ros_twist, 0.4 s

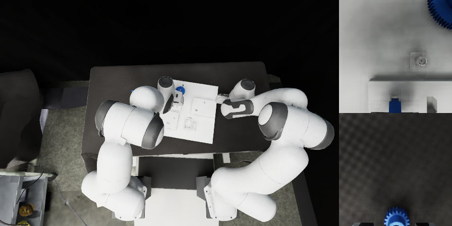R 489 -343 28, 0 3 -100, -17 -98 -3, 33. L 497 48 40, 0 -1 -100, -18 -98 1, 9. Camera 48 29 1173, 32 0 -95, 0 -100 0

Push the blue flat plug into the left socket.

right_twist: {linear: {x: 0.000, y: 0.000, z: 0.002}, angular: {x: 0.00, y: 0.00, z: 0.00}}
right_gripper: {position: 0.034}
left_twist: {linear: {x: 0.000, y: 0.000, z: 0.000}, angular: {x: 0.00, y: 0.00, z: 0.00}}
left_gripper: {position: 0.000}
